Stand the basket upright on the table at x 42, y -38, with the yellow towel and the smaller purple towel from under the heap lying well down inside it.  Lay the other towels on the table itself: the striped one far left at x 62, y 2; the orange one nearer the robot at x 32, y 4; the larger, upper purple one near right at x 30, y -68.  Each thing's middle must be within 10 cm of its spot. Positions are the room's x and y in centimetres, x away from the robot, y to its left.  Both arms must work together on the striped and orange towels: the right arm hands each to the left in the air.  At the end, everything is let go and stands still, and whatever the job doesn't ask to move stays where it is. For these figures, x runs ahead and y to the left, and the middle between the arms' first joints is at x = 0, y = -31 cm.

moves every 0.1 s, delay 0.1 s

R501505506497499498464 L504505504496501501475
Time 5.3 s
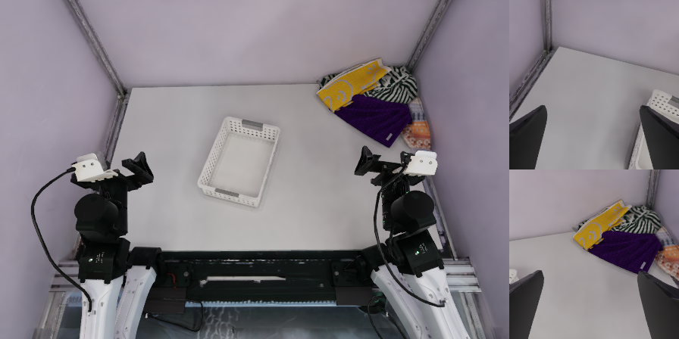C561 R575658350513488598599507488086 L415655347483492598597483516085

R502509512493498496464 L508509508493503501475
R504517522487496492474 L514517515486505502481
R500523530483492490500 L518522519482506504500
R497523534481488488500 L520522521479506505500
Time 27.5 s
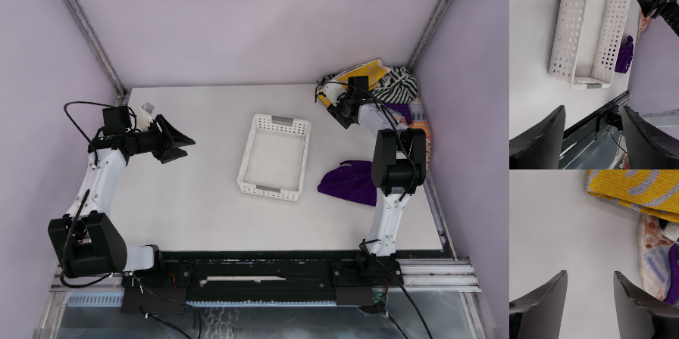C561 R577718426494574567565452559040 L448681372569549554553416509050

R480495547513505509500 L485492495503498484500
R480496540512504508500 L487493497502499486500
R481496533510503508500 L488492497503499486500
R483493528510503507500 L489493496503499486500
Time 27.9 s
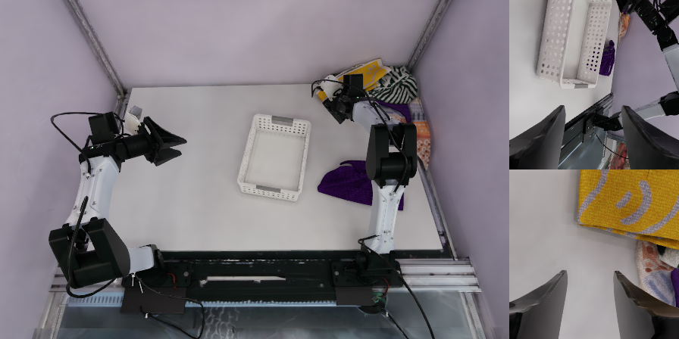C561 R574723436493571571571453553040 L443677370572539558541409509050

R485490528510503506500 L488494496503499486500
R485490526510503506500 L489494496503499488500
R485490522509502505500 L492495498503501490500
R486489518508501504500 L493498498502501491500
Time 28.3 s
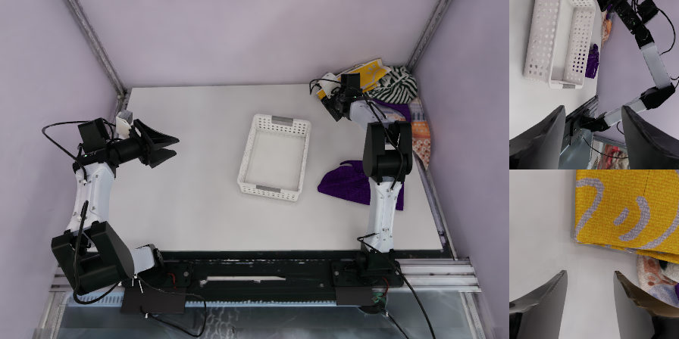C561 R573724440493568573573454550040 L439675368572530562532406509050

R488487514507501503500 L493498498502501491500
R489486513507501503500 L492500498501500491500
R489486512507501503500 L491499498501500491500
R489487511507501503500 L493500499501501493500
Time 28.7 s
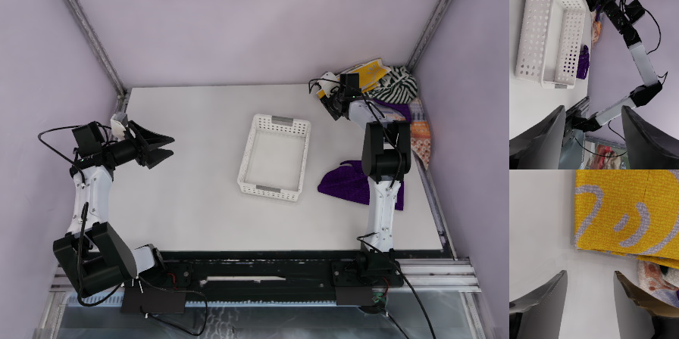C561 R572724442493567574574454549040 L437673367573525564525404509050

R490489510506500502500 L496501500501501495500
R494491507504500501500 L498504500501502496500
R499494505 L499505500501502497500
R502498502 L498506500501502497500
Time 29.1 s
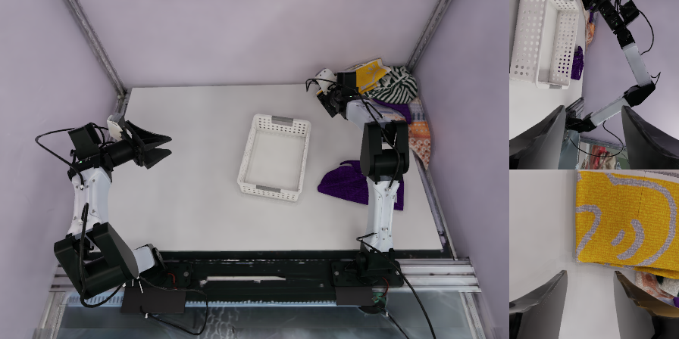C561 R569721444491563577575453547040 L436672367573523564523403508050

R503502499 L498506501
R503504498 L498506501
R503504498 L499504502
R502504498 L499504502
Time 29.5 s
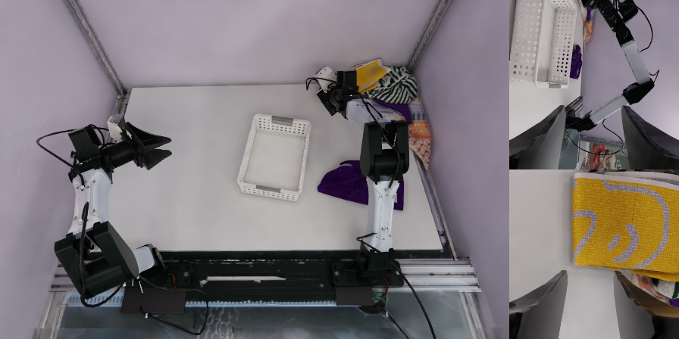C561 R569720445491562578575453547040 L436673367575521563521403506050

R502503498 L499503502
R502503498 L499502501
R502502498
R502502498
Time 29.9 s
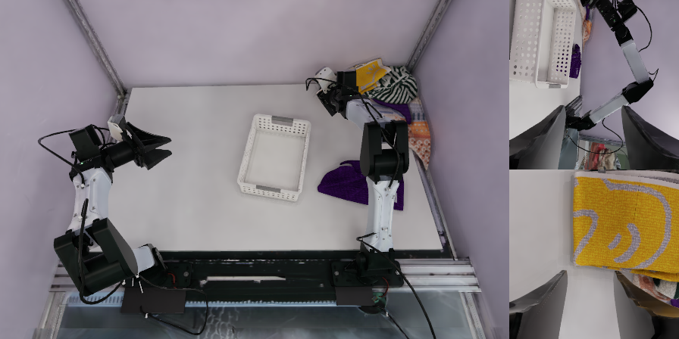C561 R569720445491563577575453547040 L436673367575520563521402507050

R502502498
R502502498
R501502498
R500502498
R500502498
R500502498
R501502498
R500501498
hold
R499507506500501500500
R498512514
R497521525500502500500
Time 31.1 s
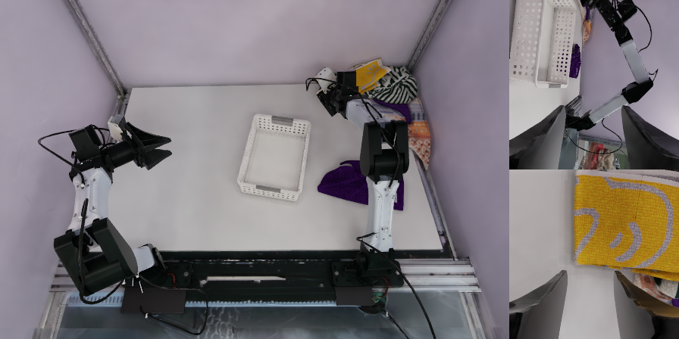C561 R569722445491564577575454547040 L436673367575520563520402507050

R496521532501503500500
R495514529502503501500
R495511521502503501500
R494507515503502501500
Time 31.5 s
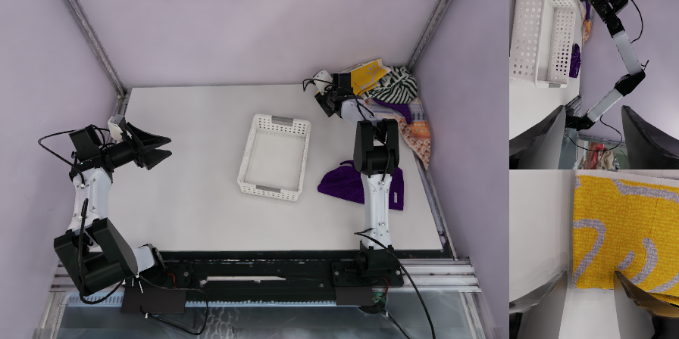C561 R570732452493565575575454547040 L436674367575520563520402507050

R493506513503502501500
R492505512503501502500
R492506511503501502500
R492509508503501502500
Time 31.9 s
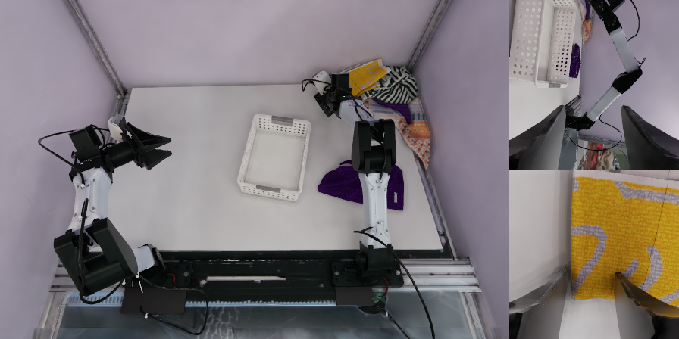C561 R570733454494565576576453546040 L436674367575520563520402507050

R492512506
R492515504
R492518502
R493520500
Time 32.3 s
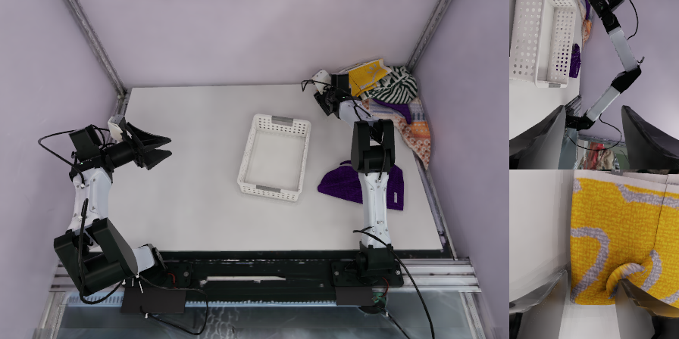C561 R570733456494562578576452544040 L436674367575520563520402507050

R493520499
R493521497
R493521496497500501500
R493521496496500501500
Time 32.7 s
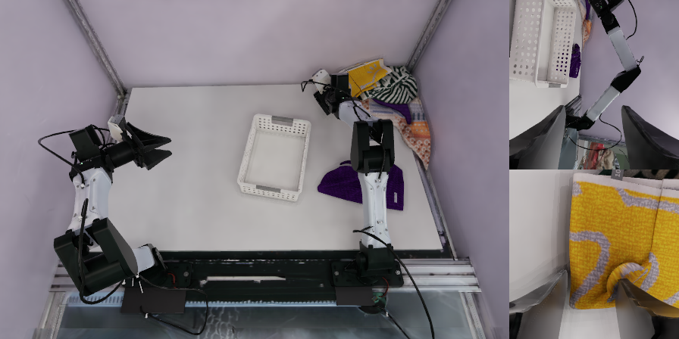C561 R569733457494560579576451543040 L436674367575520563520402507050

R493521495496500501500
R493521495496500501500
R494520495496500501500
R494520494495500501500
